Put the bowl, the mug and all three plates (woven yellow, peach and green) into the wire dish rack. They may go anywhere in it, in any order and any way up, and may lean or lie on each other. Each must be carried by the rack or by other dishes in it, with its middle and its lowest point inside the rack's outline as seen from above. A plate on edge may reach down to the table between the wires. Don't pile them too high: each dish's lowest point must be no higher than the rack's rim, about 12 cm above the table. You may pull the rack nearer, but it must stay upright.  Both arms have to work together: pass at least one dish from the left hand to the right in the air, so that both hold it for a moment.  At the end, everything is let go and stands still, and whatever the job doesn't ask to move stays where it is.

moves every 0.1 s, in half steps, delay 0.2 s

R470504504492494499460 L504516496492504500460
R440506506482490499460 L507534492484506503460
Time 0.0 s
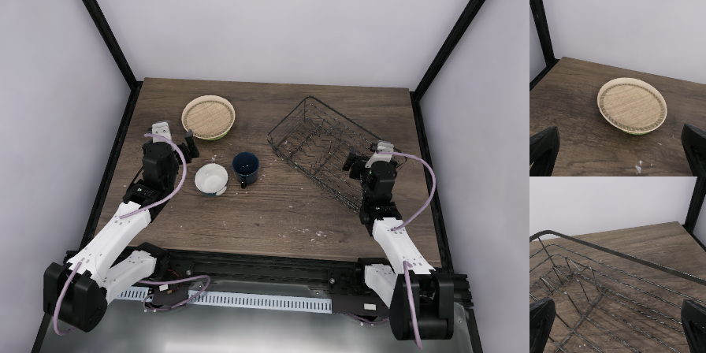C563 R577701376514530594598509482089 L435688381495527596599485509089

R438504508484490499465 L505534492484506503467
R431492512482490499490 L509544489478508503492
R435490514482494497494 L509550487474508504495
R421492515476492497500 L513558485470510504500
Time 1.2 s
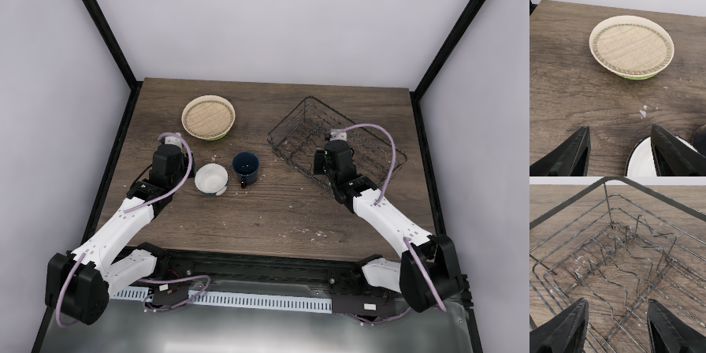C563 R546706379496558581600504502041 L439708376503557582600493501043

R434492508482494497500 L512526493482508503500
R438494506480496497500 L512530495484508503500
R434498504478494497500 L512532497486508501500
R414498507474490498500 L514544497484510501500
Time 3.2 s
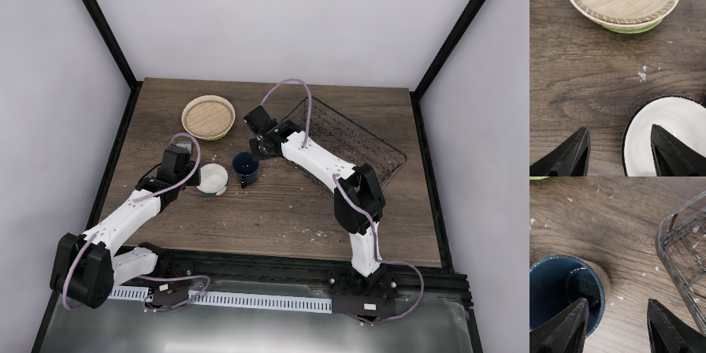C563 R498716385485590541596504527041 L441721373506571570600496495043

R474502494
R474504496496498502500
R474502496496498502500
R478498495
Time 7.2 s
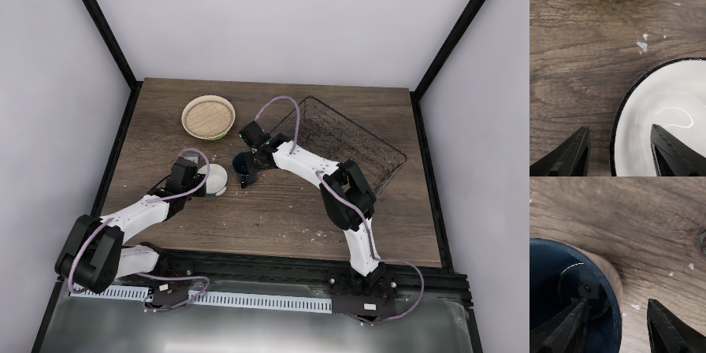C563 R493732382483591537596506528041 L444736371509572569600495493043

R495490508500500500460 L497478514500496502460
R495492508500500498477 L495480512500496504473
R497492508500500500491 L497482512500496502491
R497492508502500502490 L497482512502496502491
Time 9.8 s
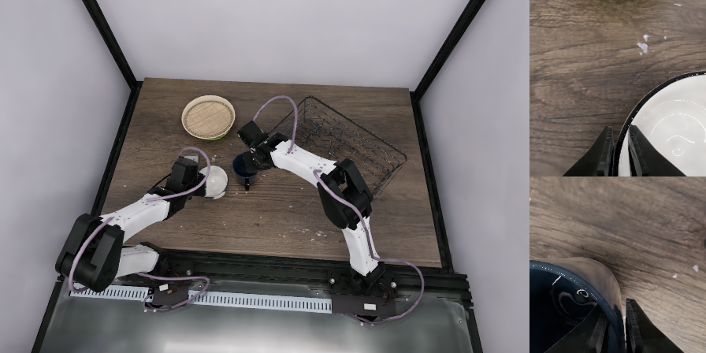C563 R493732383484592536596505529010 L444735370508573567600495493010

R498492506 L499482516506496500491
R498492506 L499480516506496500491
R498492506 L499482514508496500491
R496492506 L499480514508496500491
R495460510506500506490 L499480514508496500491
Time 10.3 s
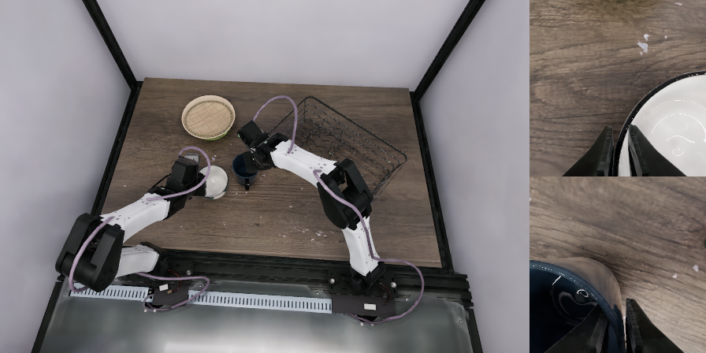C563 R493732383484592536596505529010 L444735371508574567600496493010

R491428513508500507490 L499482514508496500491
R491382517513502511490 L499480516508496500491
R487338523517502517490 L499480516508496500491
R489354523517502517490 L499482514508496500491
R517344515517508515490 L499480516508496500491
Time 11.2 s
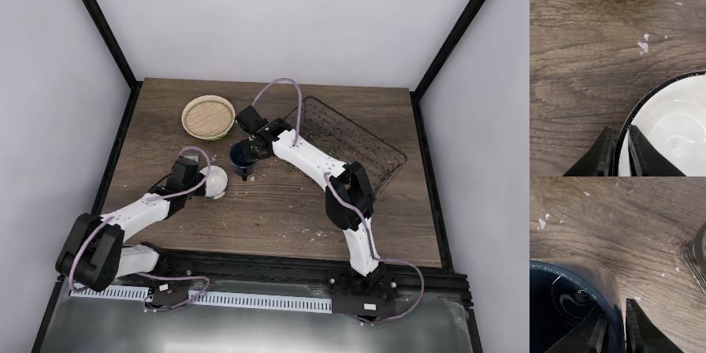C563 R494713384483591537596506527010 L444735371508574567600496493010

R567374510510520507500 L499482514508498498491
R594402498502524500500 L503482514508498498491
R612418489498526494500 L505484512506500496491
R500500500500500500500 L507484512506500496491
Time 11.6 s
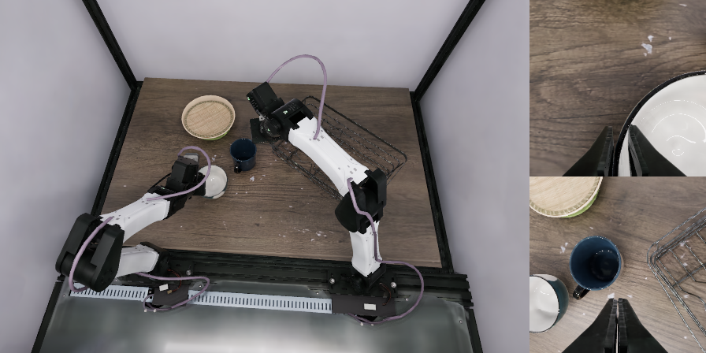C563 R501692387480587545597513519000 L443735371506574567600497495010

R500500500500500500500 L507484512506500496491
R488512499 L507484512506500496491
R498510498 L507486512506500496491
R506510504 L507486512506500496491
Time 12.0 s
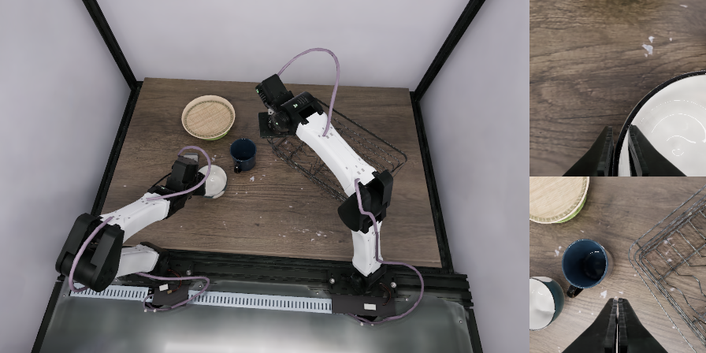C563 R503689387481588544598513517000 L443735371505574568600497495010

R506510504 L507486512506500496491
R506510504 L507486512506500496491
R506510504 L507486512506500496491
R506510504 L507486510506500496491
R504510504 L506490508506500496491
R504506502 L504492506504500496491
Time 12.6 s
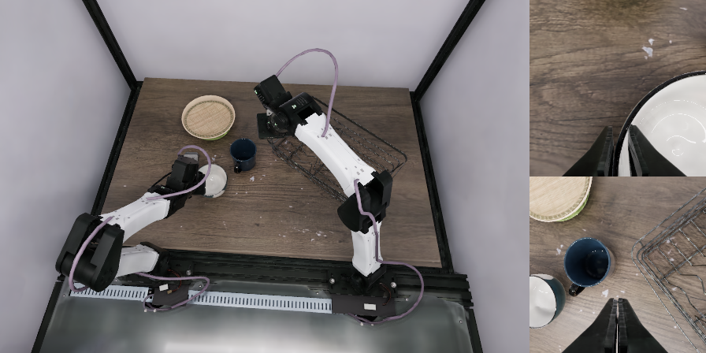C563 R503690387481588544598512517000 L443734372505573568600497495010

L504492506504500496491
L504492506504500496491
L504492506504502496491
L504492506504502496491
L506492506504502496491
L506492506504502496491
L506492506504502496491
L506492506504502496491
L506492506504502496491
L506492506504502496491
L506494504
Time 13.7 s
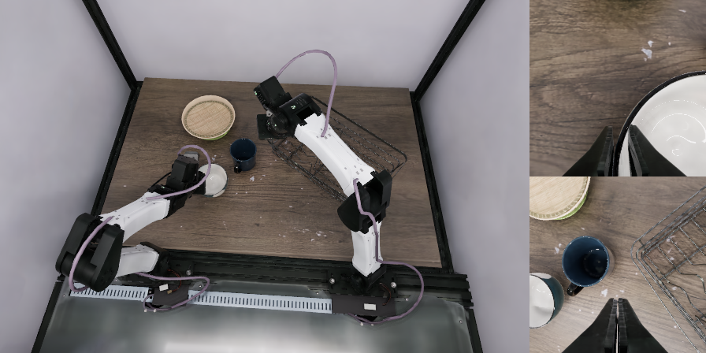C563 R503691387481588544598512517000 L443734372505573568600497495010

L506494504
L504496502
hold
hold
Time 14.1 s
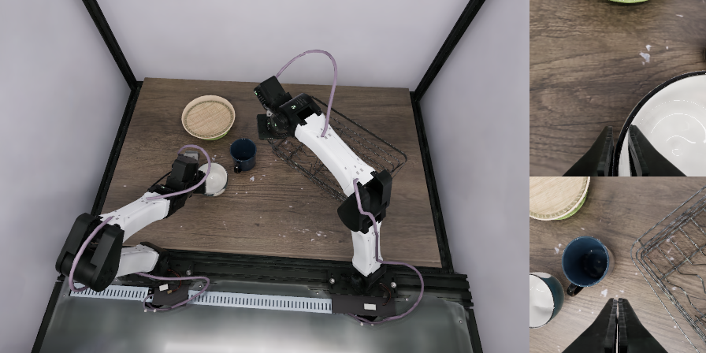C563 R503691387481588544598512517000 L443733372506572569600497495010

R490520505498510498540
R483538509498518498540
R473564518496530494530
R465584522494540492500
R467572516496534492500
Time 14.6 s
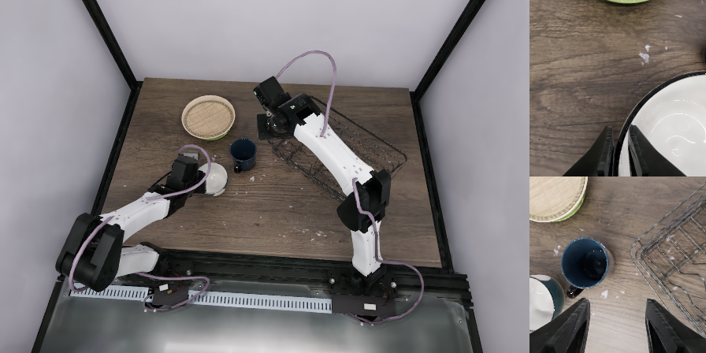C563 R503694388484588544599512511039 L443733372506572569600496495010

R467562518498538494500
R471538522504538496500
R473526524506538498500
R481534513502532496500
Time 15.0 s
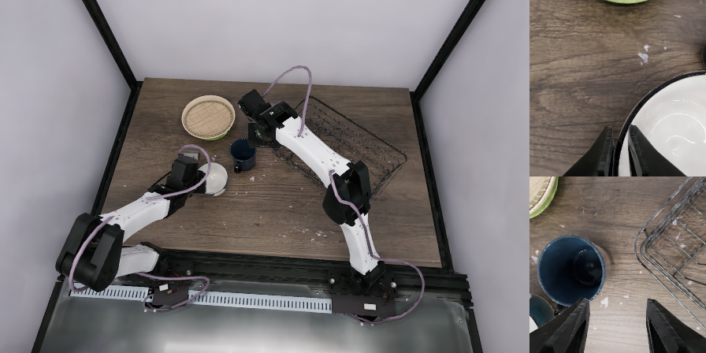C563 R498708390494591540600508496039 L444733372507572569600496495010

R490538501500524494500
R496532498500518494500
R496522498502514494500
R496520500502512494500
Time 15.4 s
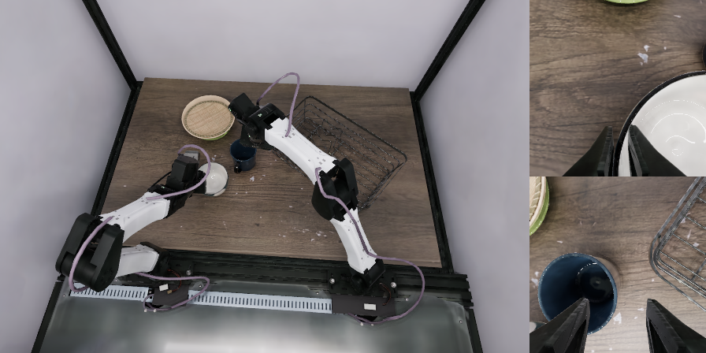C563 R495714392499592540598508484039 L444733372507572569600496495010

R494524500502510494500
R492522500502508494500
R492518500504508496500
R490516501504508496500
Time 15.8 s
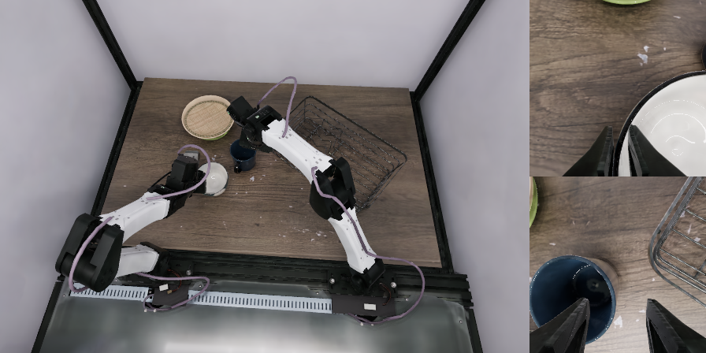C563 R495717393501592539598507480039 L444733372507572569600496495010

R492512500504506496500
R494512498504504494500
R496510498504504494500
R496506498504504494500
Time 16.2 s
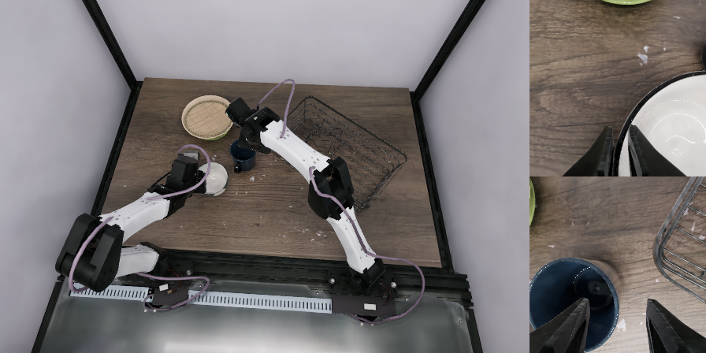C563 R494719393502592539597508478039 L444733372507572569600496495010

R498506496502502494500
R498506496502502494500
R498506496502502494500
R498506496502502494500
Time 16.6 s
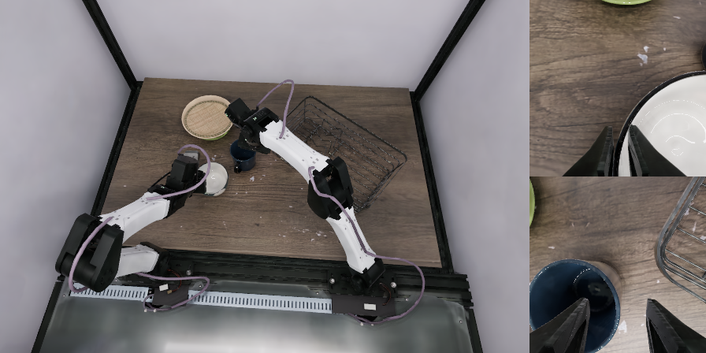C563 R494719393502592540597508477039 L444733372507572569600496495010

R498506496502502494500
R498506496502502494500
R498506496502502494500
R498504496502502494500
hold
R502494500
R504490502
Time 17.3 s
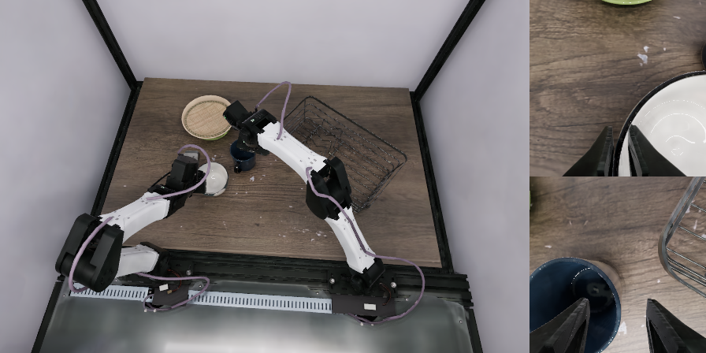C563 R493721393504592540597505477039 L444733372507572569600496495010

R504488502
R504490502
R504490502
R504488500
R504490500
R504490500
R504490500
R504490500
R504490500
R504490500
R502490500
R502490502
R500490502
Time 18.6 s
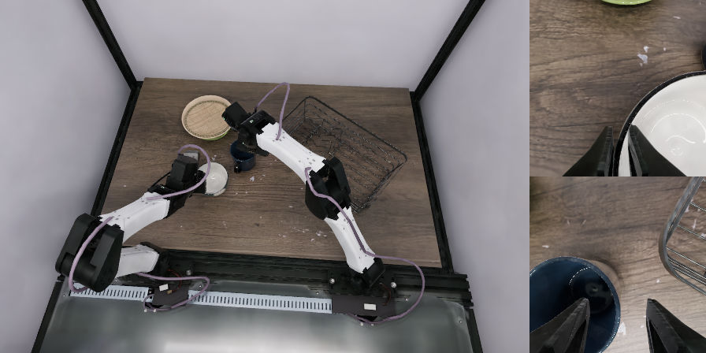C563 R494721393505592540597505477039 L444733372507572569600496495010

R500494502
R502496500
hold
hold
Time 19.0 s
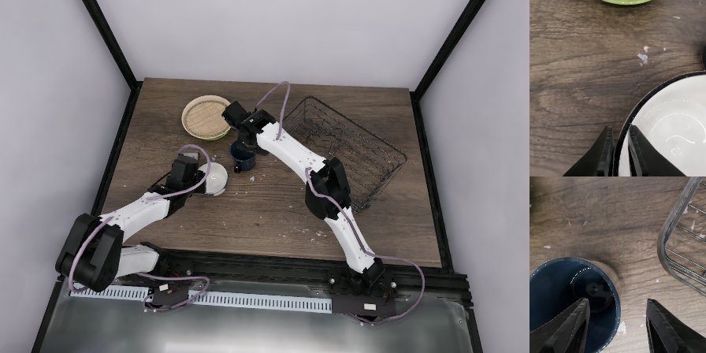C563 R493720393505591540597505477039 L444733372507572569600496495010

hold
R498518498
R492538497
R494556492
R492564493
R490546497
R488530503506500506500
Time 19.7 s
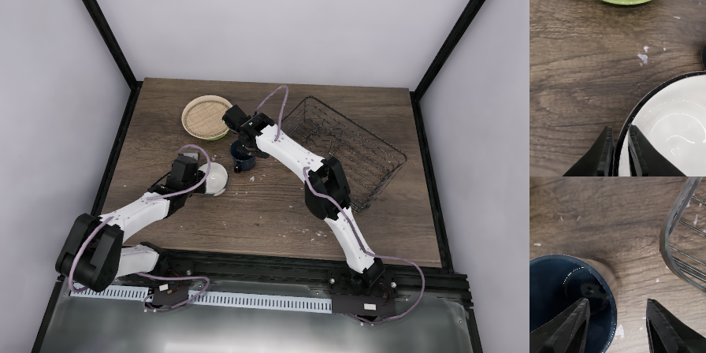C563 R494727391507592538597502476039 L444733372507572569600496495010

R488522505506500508500
R492526500504500506500
R494520498504498506500
R496510496
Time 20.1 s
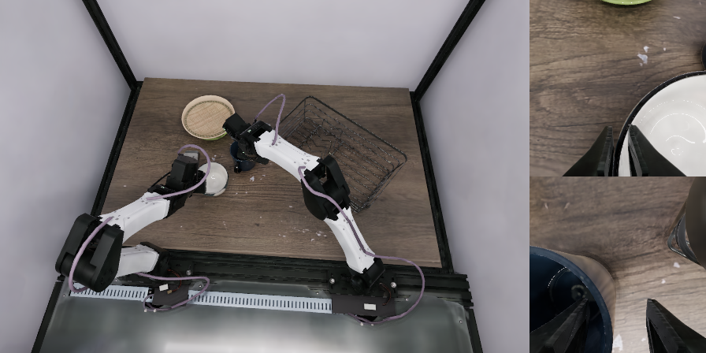C563 R493733392507592539597503476039 L444733372507572569600496495010

R498506492
R496486494500498500461
R492472500498498500461
R494472498498496500477
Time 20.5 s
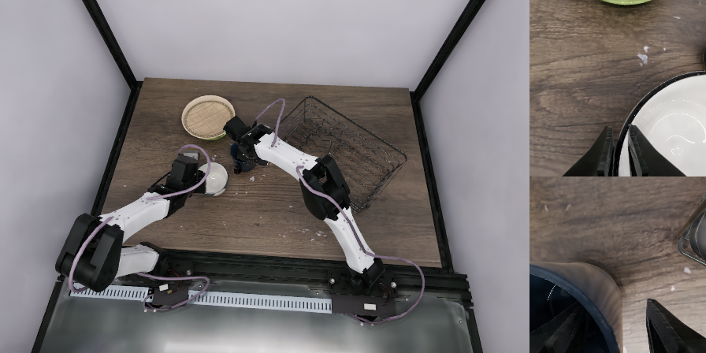C563 R493735393505591541597505475023 L444733372507572569600496495010

R490476503500498502488
R488480505502498504488
R487480509504498506488
R483478511506498508490
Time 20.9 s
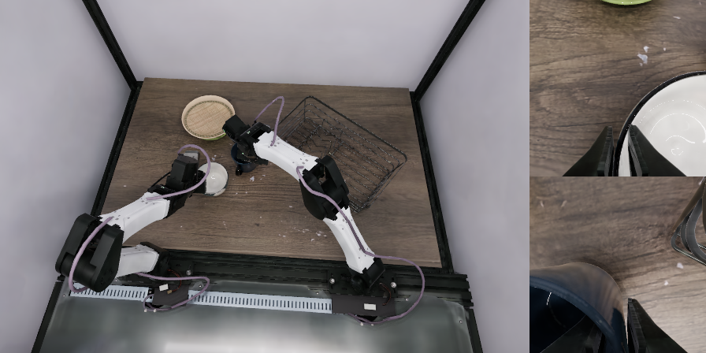C563 R494734391508592538597501475013 L444733372507572569600496495010

R483478513506498508490
R483478513506498508490
R483478513506498508490
R483478513506498508490
R483478513506498508490
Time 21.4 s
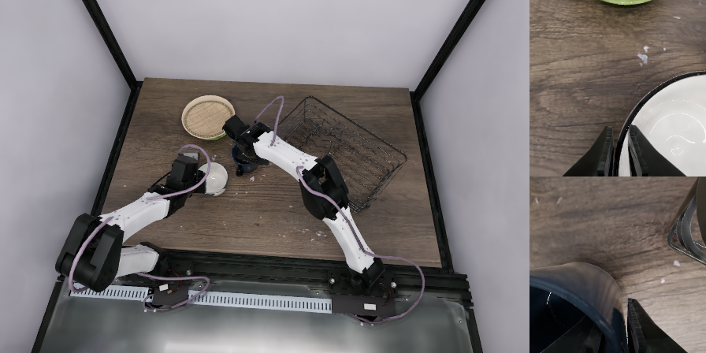C563 R494734391509592537597501475013 L444733372507572569600496495010

R483480511506498508490
R487486509506498508490
R487486509504498506490
R487486509504498506490
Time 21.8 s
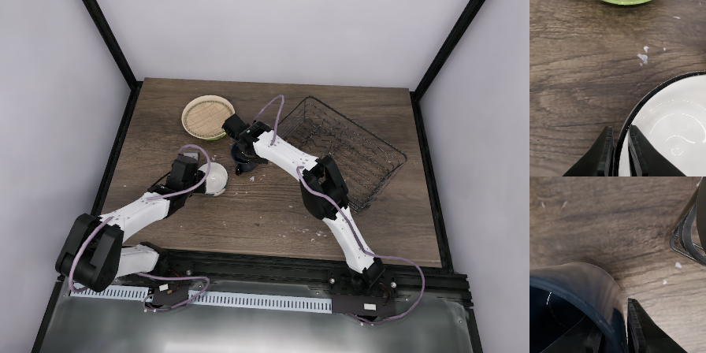C563 R493733391508592538597502475013 L444733372507572569600496495010

R487486509504498506490
R486488507504498506490
R488488507504498506490
R488488507504498506490
R488488507504498506490
R488488507504498506490
R488488507504498506490
R488488507504498506490
R488490507504498506490
R490490505504498506490
R492490502
R494492500
R496494498
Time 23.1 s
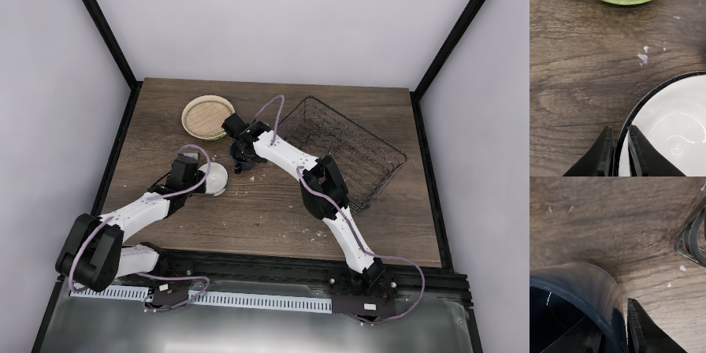C563 R492732392506591540597504476012 L444733372507572569600496495010

R498494498
R498494496
R498460498
R498428498
R504380500504500506490
R510352497508502507490
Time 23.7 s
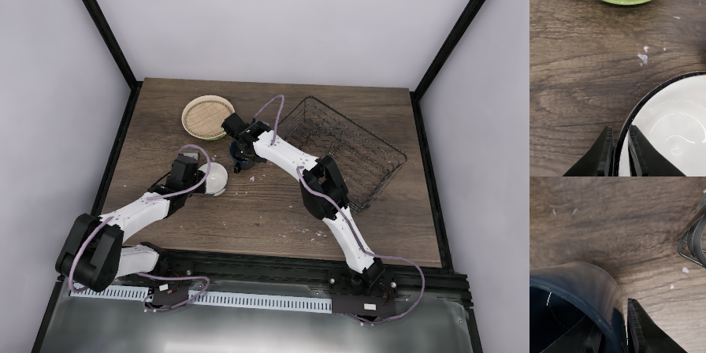C563 R492729393506591541597505476012 L444733372507572569600496495010

R533350488508504507490
R555344481508508507490
R577338479510512507490
R567364484510510507490
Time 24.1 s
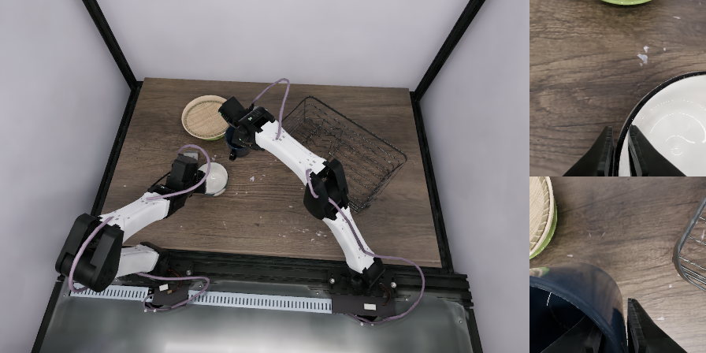C563 R491711394501589546597511476012 L444733372507572569600496495010

R577360489515514509490
R594402490506518504490
R608434489500522498490
R620454489496526496490
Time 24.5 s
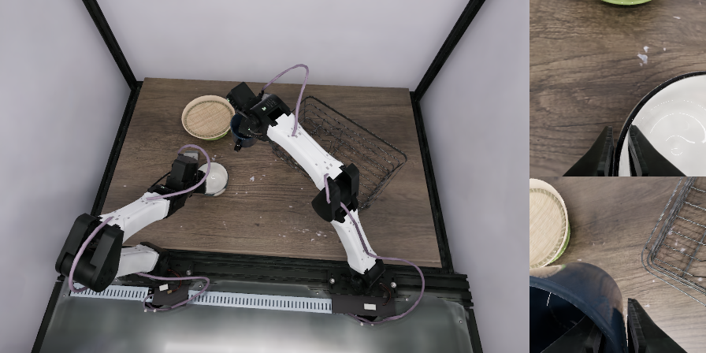C563 R498694392499587550595516474012 L444733372507572569600496495010

R601470488494524496490
R601482484492524495490
R601490482492524495490
R609494479490524493490
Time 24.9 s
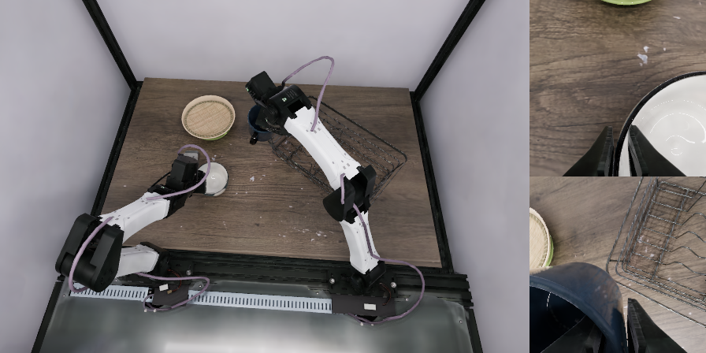C563 R512689393505588548592514464012 L444733372507572569600496495010

R595490480492522495490
R599486484494522496490
R601492482496524498490
R609498477494524496490
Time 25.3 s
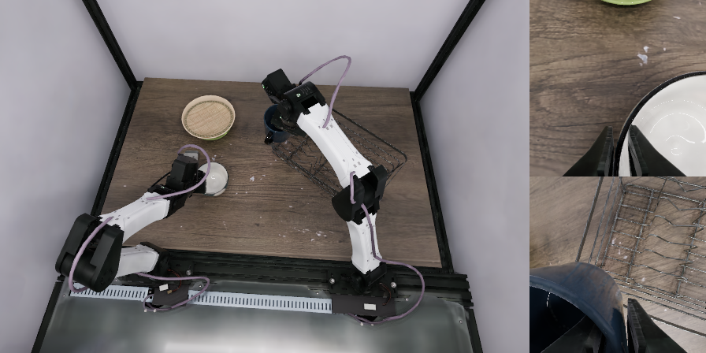C563 R524690392511590543589510456012 L444733372507572569600496495010

R587496481498520498490
R585494489502520500490
R588500491502520502490
R597506488502522502490
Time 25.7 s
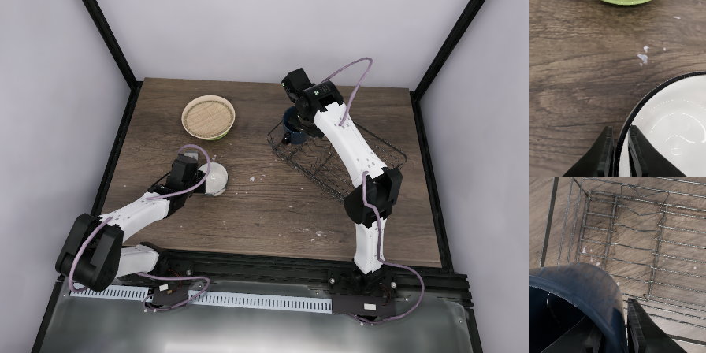C563 R538691390517591537585506447012 L444733372507572569600496495010

R580504491504518502490
R584504491504518502490
R582506493504518502490
R590510490504518502490
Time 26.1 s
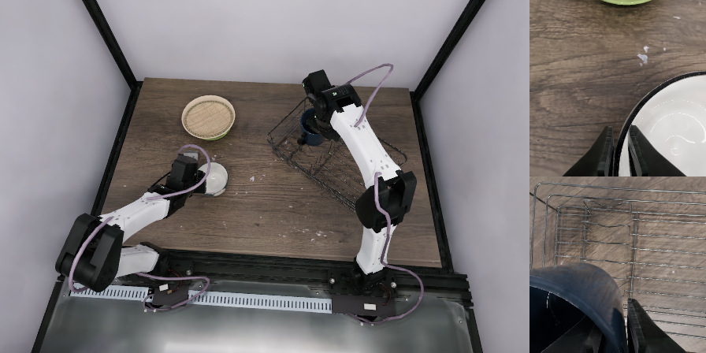C563 R551694388522591535578505438012 L444733372507572569600496495010

R574508491504514502490
R580510491504516502490
R580510491504514502490
R585516489504516502490
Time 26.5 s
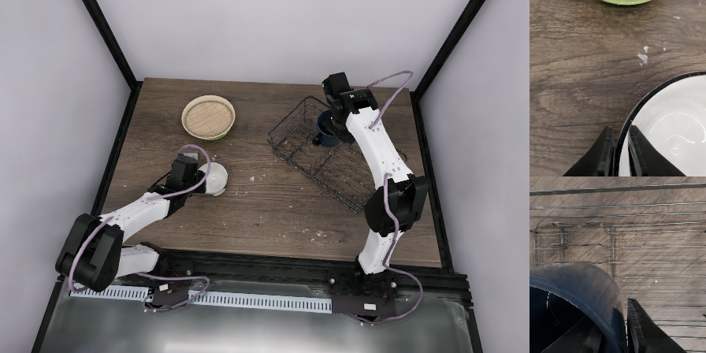C563 R563696388525591533572505431012 L444733372507572569600496495010

R569514490502512502490
R574520491504514502490
R572526492504514502490
R577534489504514502490
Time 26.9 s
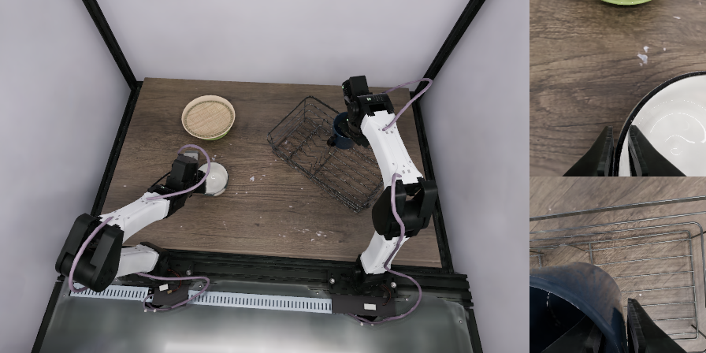C563 R575699387528591531566505425012 L444733372507572569600496495010

R562526490502510502490
R554538495504510502490
R540552498506506502490
R524546497504504502490
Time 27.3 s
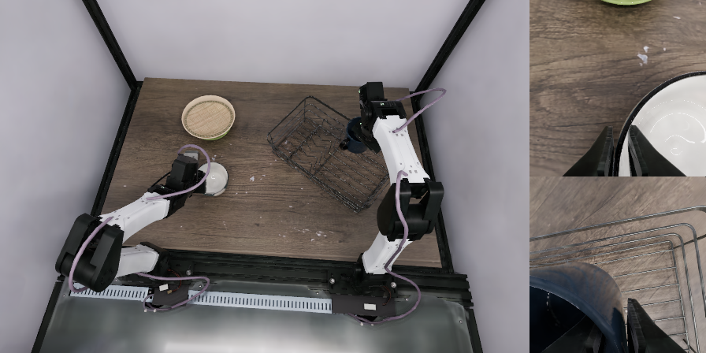C563 R586704385530591528560504420012 L444733372507572569600496495010

R516556497
R508552505506502502490
R508554505508500501490
R506554500
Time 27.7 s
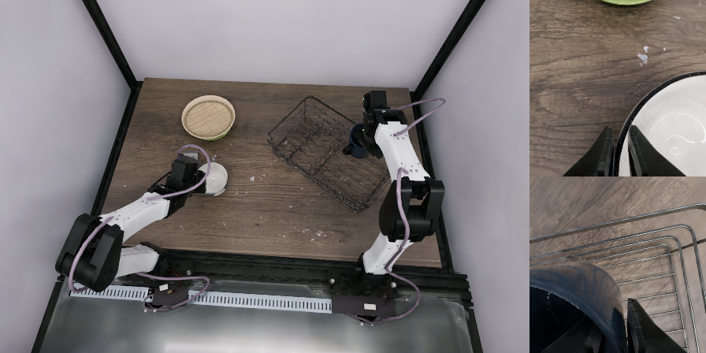C563 R588713385531591528560505420012 L444733372507572569600496495010

R506546502
R506538502504502504490
R506534502
R506526500
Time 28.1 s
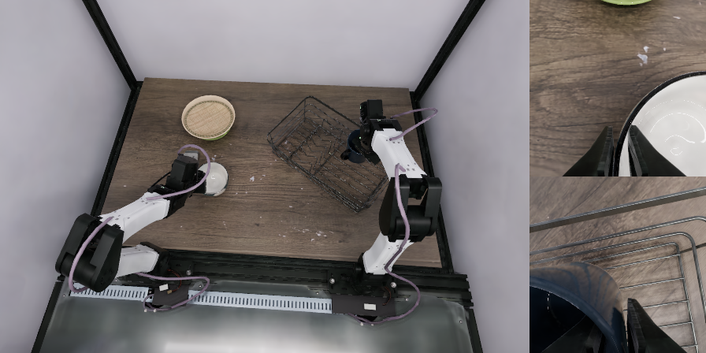C563 R588720385530591529560505420012 L444733372507572569600496495010

R508530496
R507534492
R507538488494502502490
R507540488494502502490
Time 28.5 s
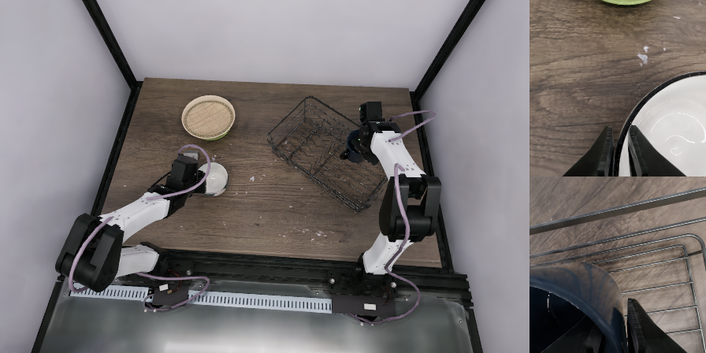C563 R588722386530590531560507421012 L444733372507572569600496495010

R505540488494502502490
R505540490494502502490
R505536488492502502490
R507530490494502502490
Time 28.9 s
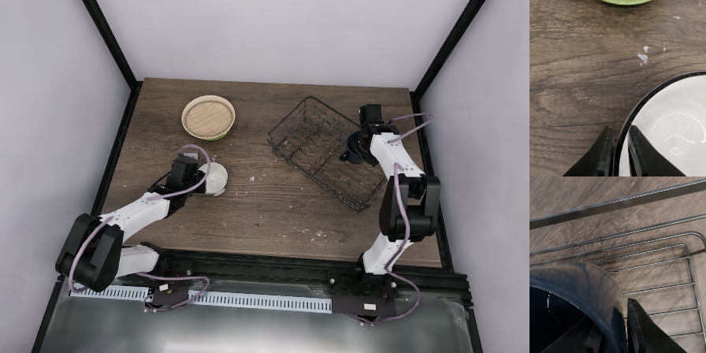C563 R588724385530590531560507421012 L444733372507572569600496495010

R507528490494502502490
R507528490494502502490
R505528490492502502490
R505528488492502502490
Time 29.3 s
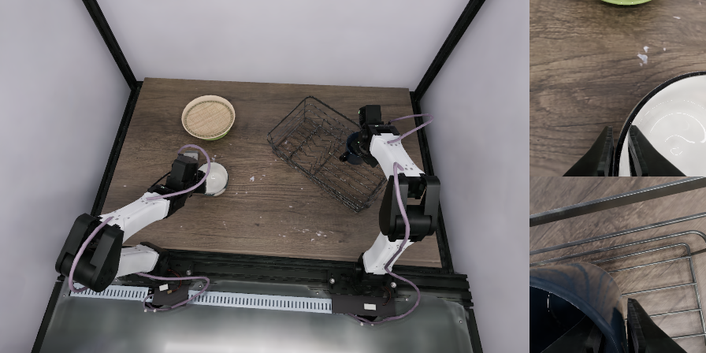C563 R588724386530590531560507421012 L444733372507572569600496495010

R505528488492502502490
R507528488492502502490
R507528488492502502490
R507528488492502502490
R505528488492502502490
R505528488492502502490
R505526488494502502490
R503522490
R503520490
R503516492
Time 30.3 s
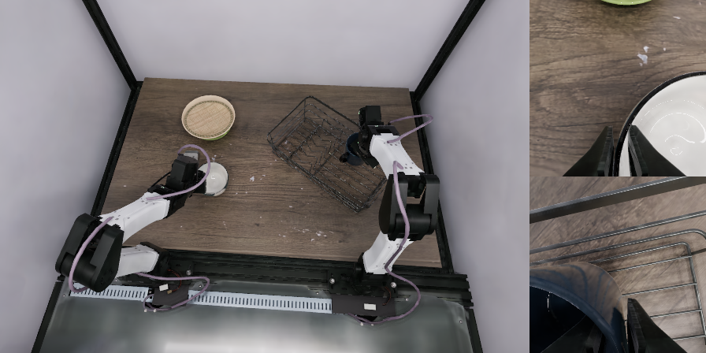C563 R588725385530591530560506420012 L444733372507572569600496495010

R503516492
R503516492
R503516492
R503516492
R503516492
R503516492
R503514492
R504512494
R502508498
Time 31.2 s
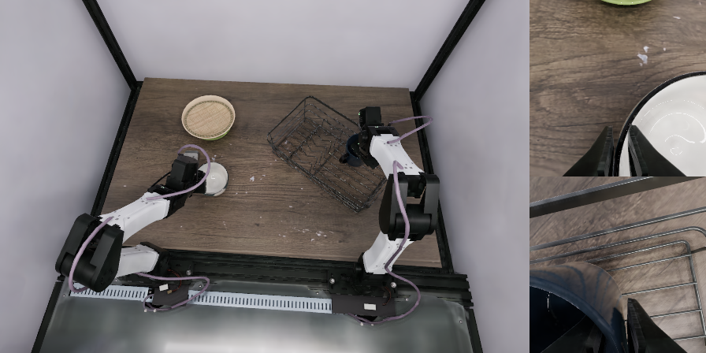C563 R588726385530591529560506420012 L444733372507572569600496495010

R500504500
hold
hold
hold
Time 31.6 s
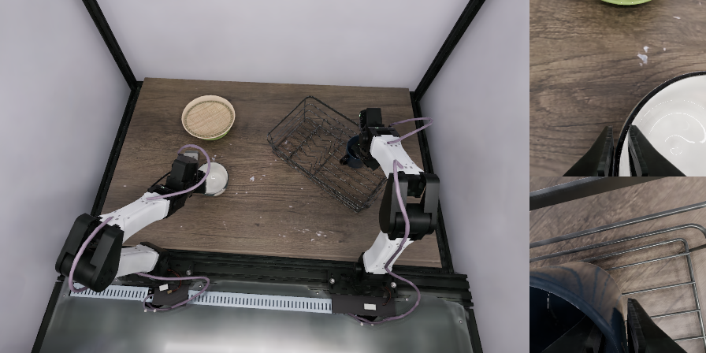C563 R588727384529591528559506420012 L444733372507572569600496495010

R498504500 L500470500
R498508500 L500442502
R500510498 L510414505502504500491
R500512498 L523394515504506498491
R500510500 L531396514504510498491
R500508500500500500520 L545420511498516502491
R500506498498500500520 L561440506494522504491
